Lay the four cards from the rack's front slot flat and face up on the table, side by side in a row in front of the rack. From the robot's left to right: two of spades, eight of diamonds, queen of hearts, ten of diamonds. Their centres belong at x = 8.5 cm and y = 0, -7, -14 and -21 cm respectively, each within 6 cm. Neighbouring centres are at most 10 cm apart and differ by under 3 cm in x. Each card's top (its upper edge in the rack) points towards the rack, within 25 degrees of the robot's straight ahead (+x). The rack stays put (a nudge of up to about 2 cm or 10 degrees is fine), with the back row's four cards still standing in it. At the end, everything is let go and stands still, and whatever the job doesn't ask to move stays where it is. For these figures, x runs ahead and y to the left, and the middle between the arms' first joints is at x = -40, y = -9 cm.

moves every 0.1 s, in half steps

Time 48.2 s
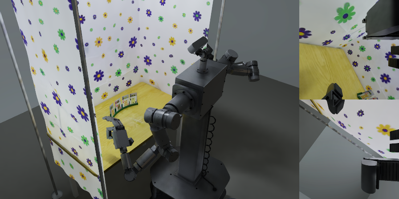C534 R581715737425534556528594481124e695731697 L438775555436560548452420535129e519776529

L506500508498500504494
L512500516495502506494
L518500529489504513500
L524500540486502518500e536504478
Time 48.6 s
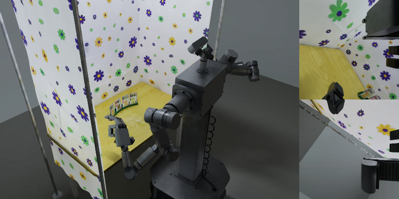C534 R581715737425534556528594481123e695731697 L441774560432557546458418540122e521776530

L532500554481504521500e548502475
L539500563476506525500
L545498576472506533494
L551500587468506538494
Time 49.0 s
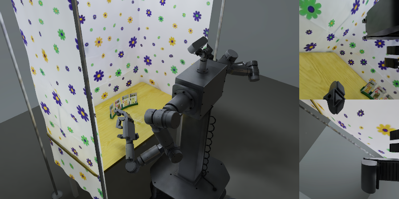C534 R581715737425534556528594481123e695731697 L449774575421548538479420557115e529775529

L552502591466506538500e545488504
L551500594466506538500e547486503
L534510597469506535491
L513516599472504533491
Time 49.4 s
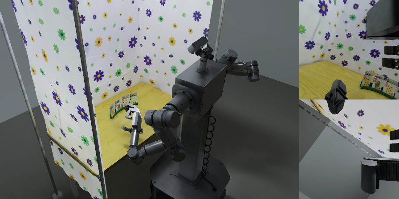C534 R581715737425534556528594481123e695731697 L457775596410532531502434575105e535772532

L490526601474504529496
L474536603476506525494
L468538605476506525494
L465534605477504527493
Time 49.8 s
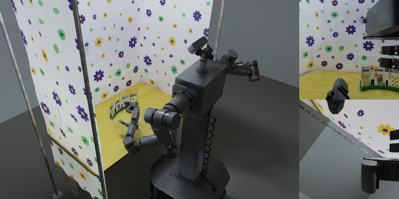C534 R581715737425534556528594481123e695731697 L451782619406519529517451586092e527771538

L467534604479504525494
L469532600479504525494
L472528587482504523496
L475524578484504519500
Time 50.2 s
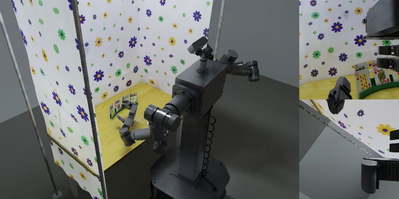C534 R581715737425534556528594481123e695731697 L445790639405507530526468591080e516768545

L479518563486502515500
L482514550489502513500
L489510533493502510500
L493506520495502506500
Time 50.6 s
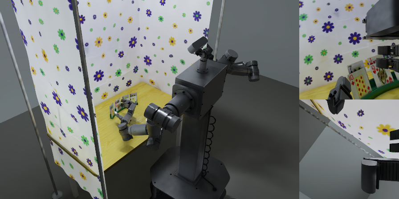C534 R581715737425534556528594481123e695731697 L442793649405501531530477593079e509764549

L497502510
hold
hold
hold
L494506502501500502500
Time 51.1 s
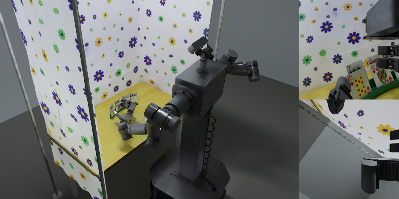C534 R581715737425534556528594481123e695731697 L441793650405500531530478593079e507764550

L484510505
L470516507
L462520513502500499500
L465514513
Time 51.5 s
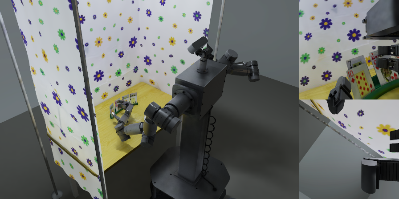C534 R581715737425534556528594481123e695731697 L435797652405500531531477592079e499761551

L465506510
L471500508
L478498507
L488498504501500502490
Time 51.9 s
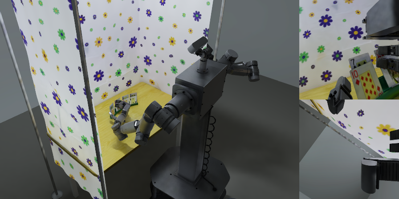C534 R581715737425534556528594481123e695731697 L430797654405500531531477592073e491757552

L496500501501500502490
hold
hold
hold
hold
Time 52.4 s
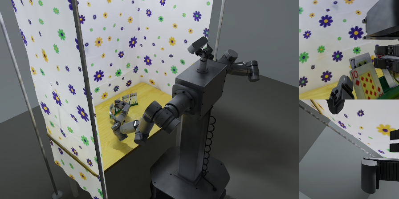C534 R581715737425534556528594481123e695731697 L430798654405499531531477592068e490757552

L500500500500500500489
L502500499500500500489
hold
hold
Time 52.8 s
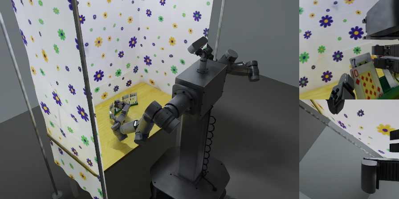C534 R581715737425534556528594481123e695731697 L430797654405499531531477592059e491757552

hold
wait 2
L505498504500502497500
L512496506
L508482504
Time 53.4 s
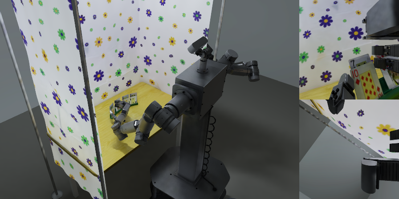C534 R581715737425534556528594481123e695731697 L431796654405500532531476592059e492757552

L503470500
L500466500
L503468500
L503482500
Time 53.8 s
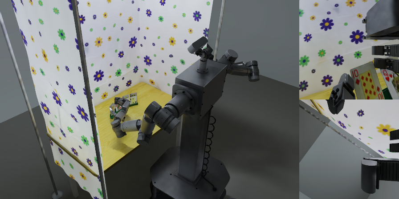C534 R581715737425534556528594481123e695731697 L431790654405500532531476592059e495758552

hold
hold
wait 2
L508502501499502498500
L515502504498502497500
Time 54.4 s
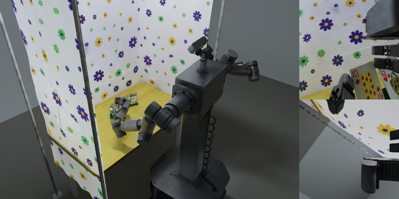C534 R581715737425534556528594481123e695731697 L432790654405501532531477592059e496759553

L529502506497502492500
L543502508496502488500
L561504512494504482500
L573506516493504480500
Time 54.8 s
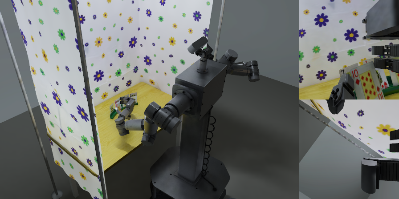C534 R581715737425534556528594481123e695731697 L441790656407512534530477592059e502760553

L589506520491506477500
L600508521489506471500
L607506524489506471500
L609506524489506471500
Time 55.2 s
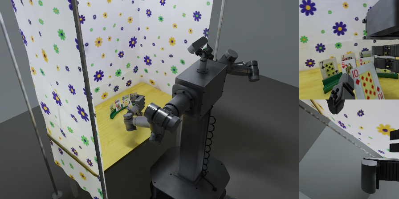C534 R581715737425534556528594481123e695731697 L465792661414537535529478593059e516759556

L611508523488508469500
L611508523489508468500
L607506524489506471500e533494498
L604508523489504471500e525498494
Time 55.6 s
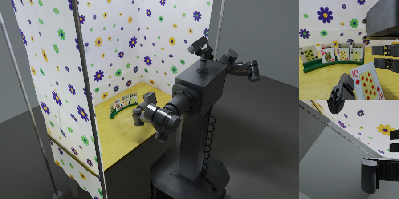C534 R581715737425534556528594481123e695731697 L489794666427559535529480594059e524756558

L578510522491504477500
L559514519493504480500
L512526516499502491500
L475540516e444506501
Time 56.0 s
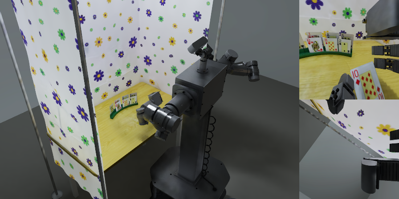C534 R581715737425534556528594481123e695731697 L497799670435568535529480594059e523755559

L462538516e435502503
L460530517
L463524517
L463524517
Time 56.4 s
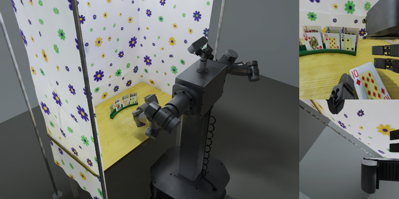C534 R581715737425534556528594481123e695731697 L490806674435568535529480594059e510752562

L472518513
L479510508
L491504504497498500523
L497500500497498500523
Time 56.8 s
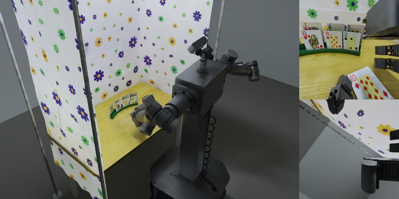C534 R581715737425534556528594481123e695731697 L486808675435568533528481594073e502749564

L500500500501500502508
hold
hold
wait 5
L506486501499502498500
